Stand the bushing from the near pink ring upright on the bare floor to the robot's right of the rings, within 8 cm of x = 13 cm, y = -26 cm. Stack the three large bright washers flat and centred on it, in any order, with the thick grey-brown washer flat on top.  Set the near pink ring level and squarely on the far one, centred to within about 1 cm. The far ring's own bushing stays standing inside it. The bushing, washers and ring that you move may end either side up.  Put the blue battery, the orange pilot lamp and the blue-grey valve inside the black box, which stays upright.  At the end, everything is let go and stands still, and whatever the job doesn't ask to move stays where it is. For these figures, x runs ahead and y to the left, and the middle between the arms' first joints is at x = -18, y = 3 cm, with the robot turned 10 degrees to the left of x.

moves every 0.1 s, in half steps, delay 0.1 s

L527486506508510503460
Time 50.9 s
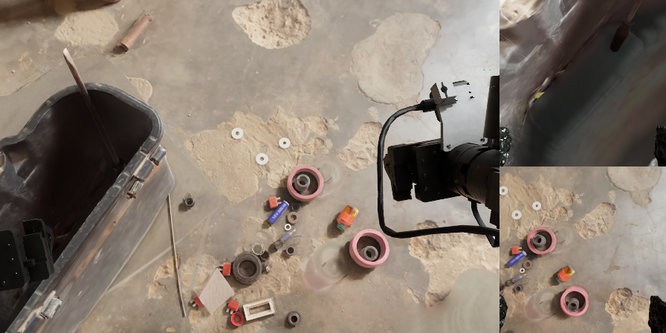C572 R558643303490589545598502518094 L424644277494590544599498516094

L553474513515522505460
L557470513519524507465
L563466512519524505485
L571468514518528503492
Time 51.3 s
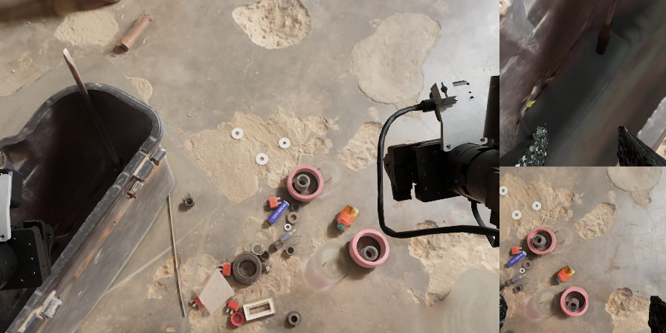C572 R558643303490589545598502518094 L432643279498588548600499506044

L574472518514530502500
L578476519510530502500
L580476521510530502500
L581476523508530499500
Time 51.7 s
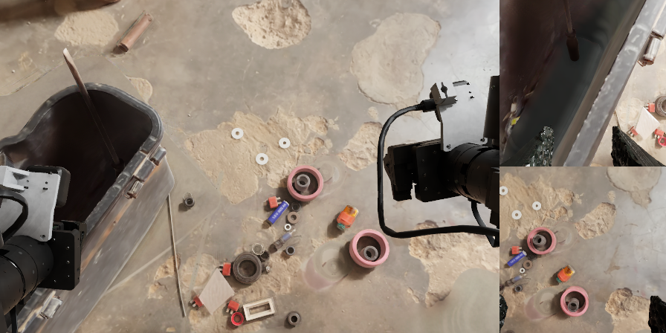C572 R558643303490589545598502518094 L445641281507586550599500487040

R500522490496502499500 L581484527506528499500
R500542478494502499500 L580492529504526499500
R499558467492504501500 L583496528504526499500
R500550465494504499500 L582500530504524499500
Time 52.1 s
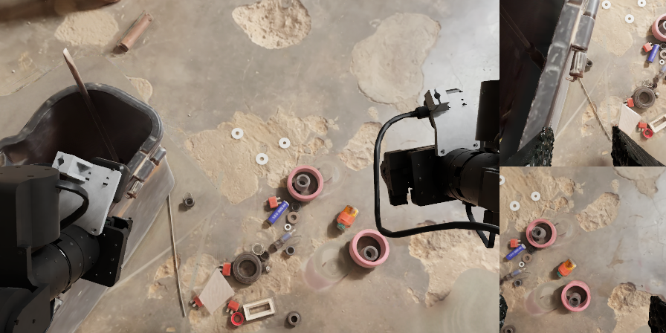C572 R558649301490591540598503518094 L459642283516587547595499468040

R499542469498506500500 L580502531506522499500
R498544473496506497500 L580506533506520499500
R498550473494508497500 L578514533506518499500
R498552473492508497500 L578522533507516497500
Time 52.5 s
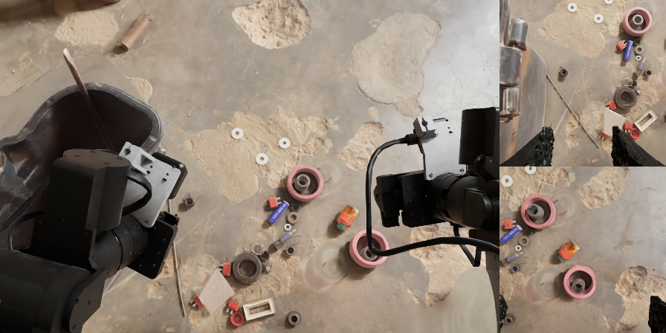C572 R558659295490594533599505515094 L473645285523588542589499454040

R500552474492508497500 L576532533507514497500
R500552474492508497500 L574544532504512499500
R500554476492508497500 L571552534504512499500
R500554476490508496500 L570552534504512499500
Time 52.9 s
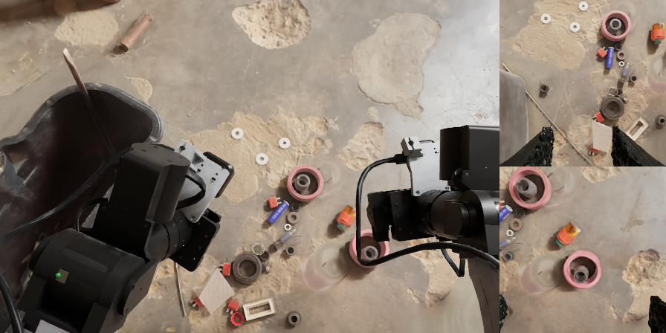C572 R557670290492596525599505512094 L485651288528587539583499444040

R502556478490508496500 L566558533507508497500
R501558480489506494500 L564558533507508497500
R501558480489506494500 L562562530507506497500
R501560482489506494500 L557566534509504495500
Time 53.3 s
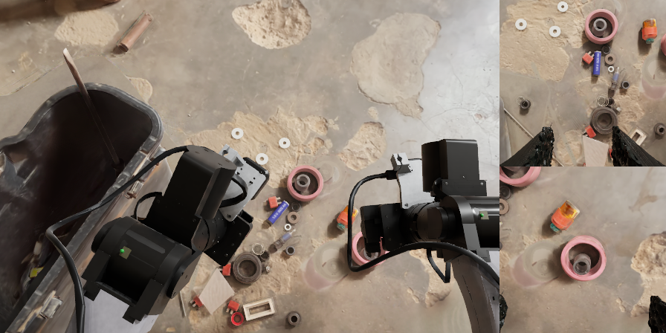C572 R557680286494598517599505509094 L495662290531588536578498438040

R500564486489506494500 L554570531509504495500
R502566488487506494500 L552570531509502495500
R501566492489506494500 L547570532509502493500
R503564494489504492500 L546574532509500493500
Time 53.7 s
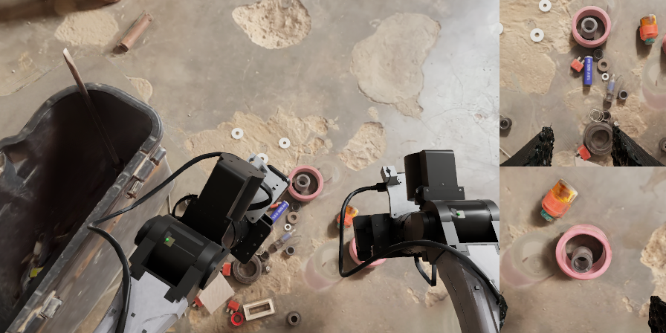C572 R557690283496599509600504507094 L502674292532588535576498434040

R501560494491504492500 L540576531509500493500
R500556498491504494500 L538578530511500494500
R502552498493504495500 L536578528511500494500
R502550500493504495500 L532578527511498494500
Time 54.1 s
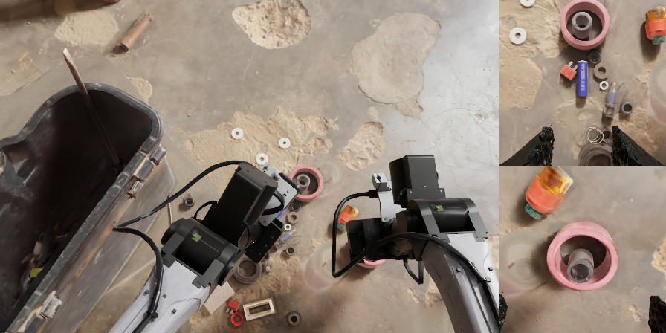C572 R557700282497600504600502505094 L507688293534588535574498433040

R502548500493502495500 L530578527511498494500
R502546500495502495500 L526576527511498494500
R502536498495502495500 L522556524509498493500
R502532498 L519548523509496493500
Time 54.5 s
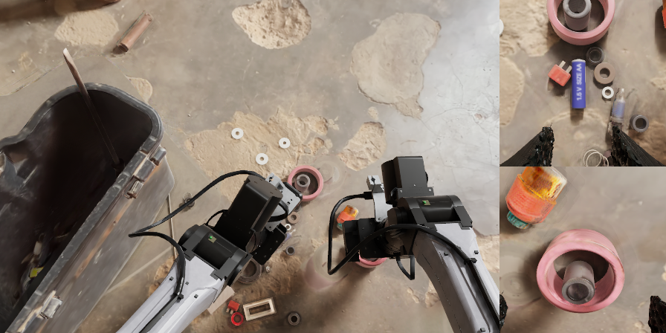C572 R557707282498600501600502504094 L509703294534587535574498432040

R500530498 L517540521509496493500
R501526494 L514532516507496495500
R501524494 L510534512505498497500
R501520494 L510530512505498497500
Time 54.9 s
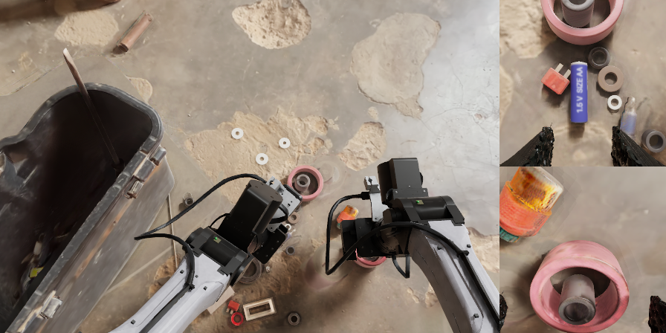C572 R557711283499600501600501504094 L510709296536586537574498433040

R501520492 L509528509
R502520490 L507528507
R502518490 L505524507
R502518488 L505522505
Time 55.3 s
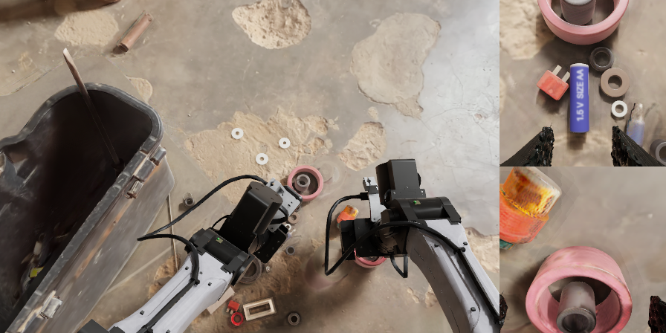C572 R557713283499600502600501504094 L511713296536585538574499433040

R502518490 L505522505
R502518488 L503522505
R502518488 L503522505
R500516488 L504522503
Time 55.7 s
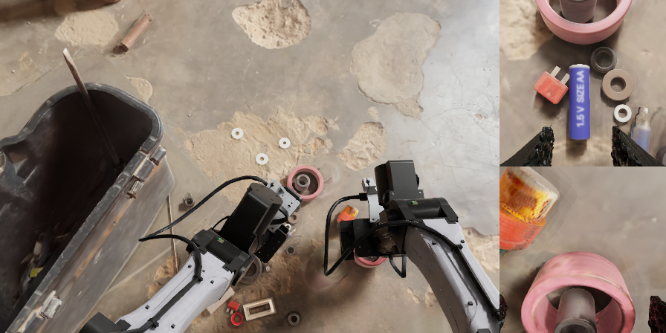C572 R557715284499600502600501504094 L511715297537585538574499433040

R500512488 L504518503
R500510486 L502512502
R502508486 L502510500
R503508484494500497500 L502508500
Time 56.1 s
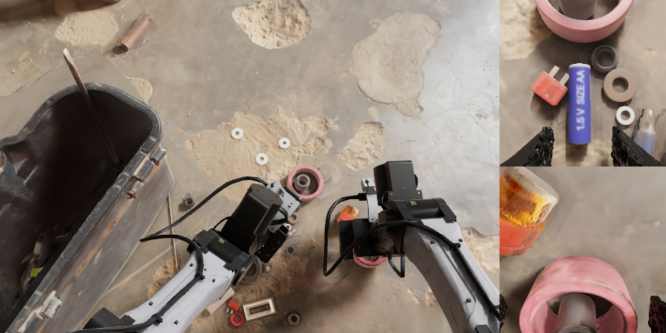C572 R557716284499600502600501504094 L511716297537585539574499433040

R502506488 L502508500
R502504490 L500506500
R501502496
hold
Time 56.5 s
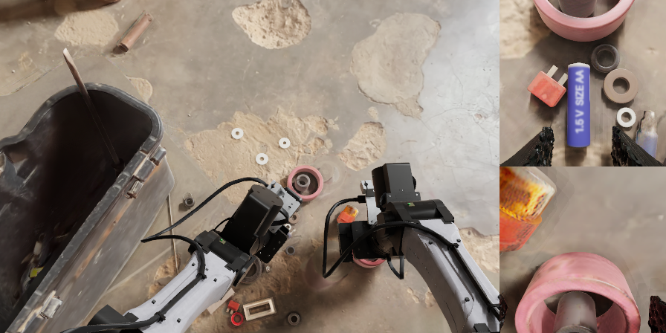C572 R557716283500600501600500504094 L512717297536585539574499433040

hold
hold
L500500500500500502467
L500500500500500502467
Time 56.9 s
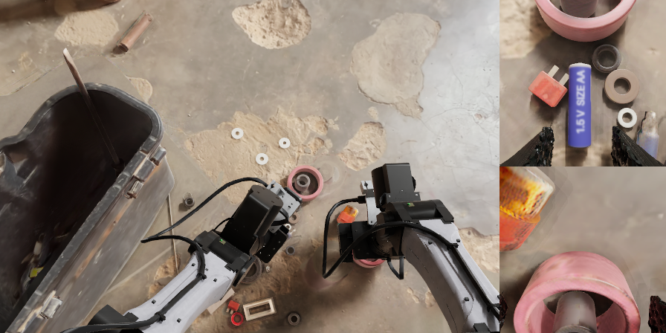C572 R557716283500600501600500504094 L512717297536585539575499433023

L500500500500500500484
L500500498500500500494
L502500498500500500494
L500500498500500500494
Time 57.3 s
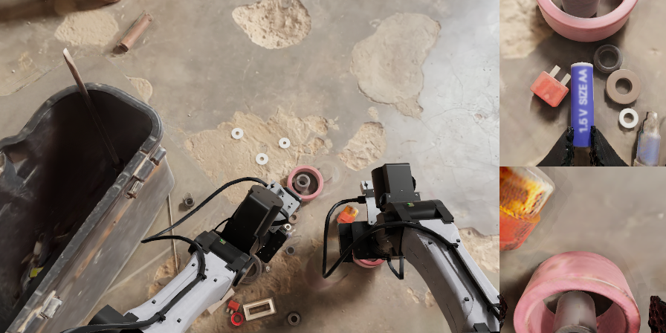C572 R557716283500600500600500504094 L511717297536585540575499434013

L496470497
L491442494
L485416493
L479390495501502504490
L476372500505502505490
L470370499505502507490
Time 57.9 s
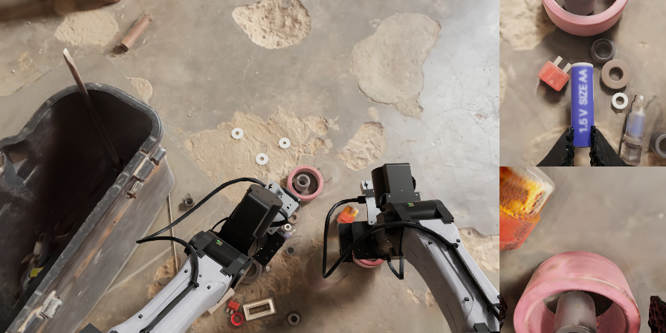C572 R557716283500600500600500504094 L510710295534586538575499434013

L470406495503504509490
L459416491502504512490
L451416490502504514490
L445396489504504515490
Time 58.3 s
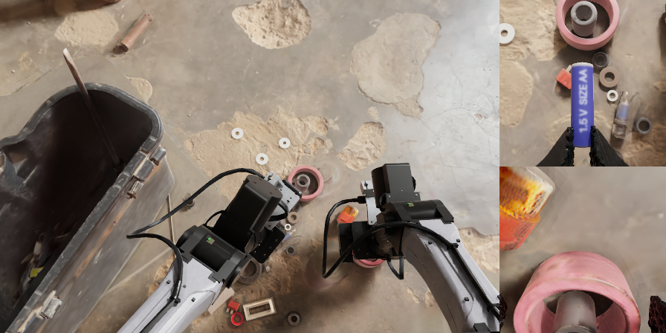C572 R557716283500600500600500504094 L508699295532587538574501433013

L458404497508504511490
L456402495508504511490
L449408488506506515490
L439398486505506517490
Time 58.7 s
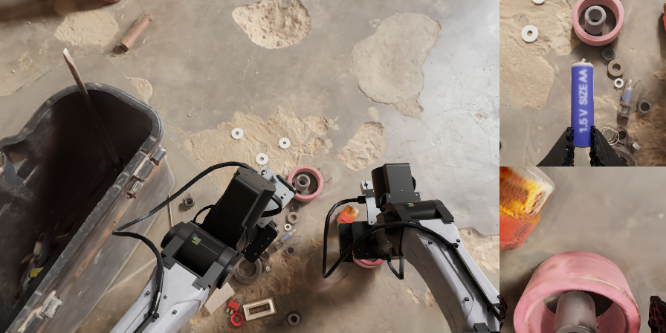C572 R557716283500600500600500504094 L503687294527588538573506432013

L449410490506504513490
L447408487508504513490
L442410481506506515490
L434398481507506517490
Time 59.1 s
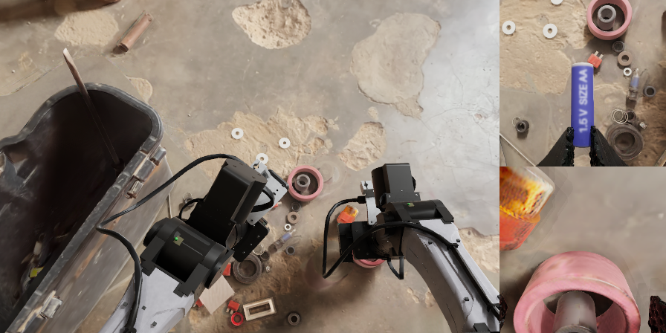C572 R557716283500600500600500504094 L498678293524589539572511432013

L446410485508504513490
L442410481508504513490
L435414477508504515490
L425404478509504518490
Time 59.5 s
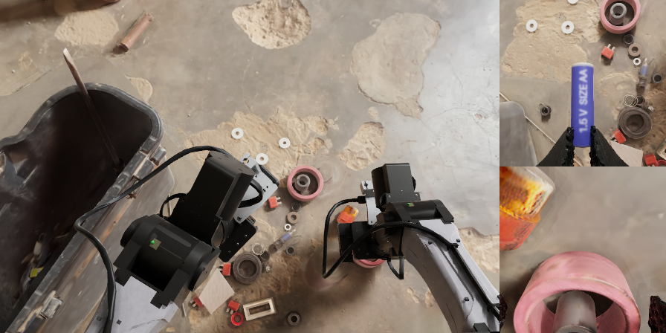C572 R557716283500600500600500504094 L492668293518590540571516431013

L438416480510504514490
L437416478510504514490
L431418475510502516490
L421408477512500516490
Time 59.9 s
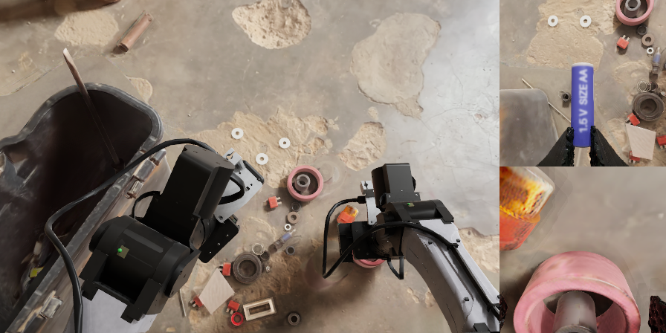C572 R557716283500600500600500504094 L485658292514589543570523432013

L435422477510500514490
L431422475512500514490
L425424474512498514490
L412416478514496516490
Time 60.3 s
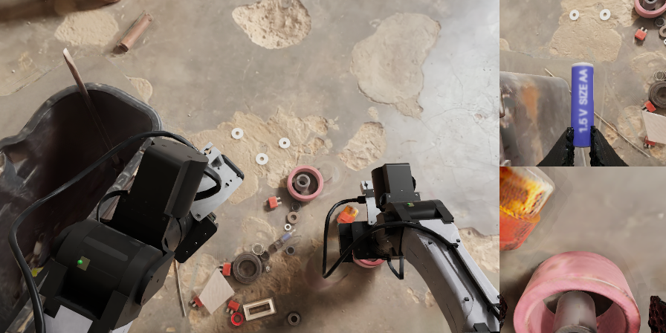C572 R557716283500600500600500504094 L478651292509588547570528434013

L429428478512498512490
L427432476514496514490
L419436475512494514490
L404430478516490517490
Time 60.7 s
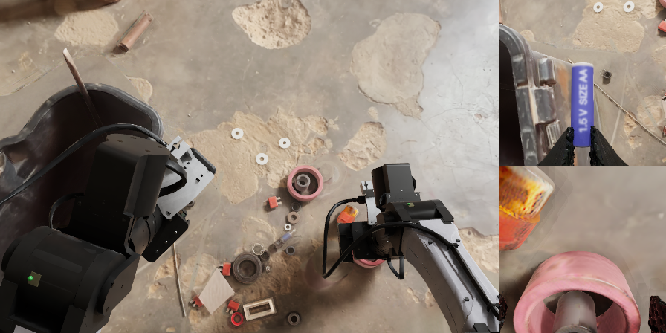C572 R557716283500600500600500504094 L467643292502586551571535438013

L424436480514492512490
L425444478512490514490
L418450479510488514490
L402450482512484516490
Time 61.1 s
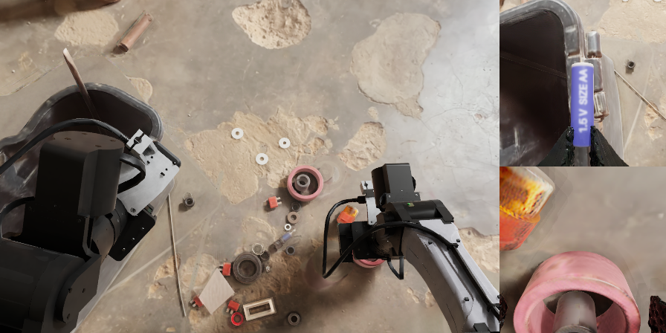C572 R557716283500600500600500504094 L456638293494584554573541445013

L399458484507482517490
L413466484505486517490
L426470484504488515490
L442478484502492512490
